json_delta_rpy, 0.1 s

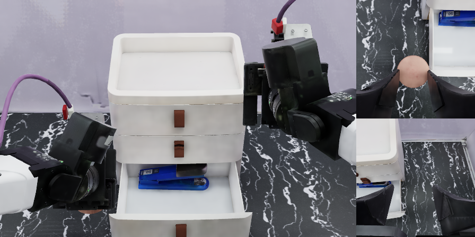R 402 -173 275, 92 -9 -37, -7 -100 6, 76. L 336 157 123, 74 2 -67, 2 -100 -1, 53. Camera -241 5 737, 80 -1 -60, 0 -100 1

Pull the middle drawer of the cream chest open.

{"right": {"position": {"x": 0.0, "y": 20.4, "z": -15.1}, "rotation": {"roll": 0.2, "pitch": -0.2, "yaw": 1.0}, "grip": 0.76}, "left": {"position": {"x": -1.2, "y": 14.2, "z": 2.1}, "rotation": {"roll": -0.1, "pitch": -0.2, "yaw": 0.9}, "grip": 0.52}}
